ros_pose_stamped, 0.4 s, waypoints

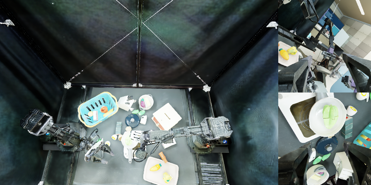R -16 -6 168, 10 33 -94, 19 92 34, 57. L -142 151 220, -36 -91 22, -61 41 68, 58. Camera -173 6 1137, 44 -2 -90, 1 -100 3
right_pose: {position: {x: -0.0157, y: -0.0055, z: 0.1678}, orientation: {x: 0.101, y: 0.980, z: 0.170, w: 0.031}}
right_gripper: {position: 0.0572}
left_pose: {position: {x: -0.1417, y: 0.1510, z: 0.2201}, orientation: {x: 0.518, y: -0.348, z: 0.166, w: 0.764}}
left_gripper: {position: 0.0577}

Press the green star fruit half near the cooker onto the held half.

right_pose: {position: {x: -0.0176, y: -0.0174, z: 0.1777}, orientation: {x: 0.096, y: 0.981, z: 0.166, w: 0.031}}
right_gripper: {position: 0.0575}
left_pose: {position: {x: -0.1417, y: 0.1510, z: 0.2202}, orientation: {x: 0.518, y: -0.347, z: 0.166, w: 0.764}}
left_gripper: {position: 0.0581}
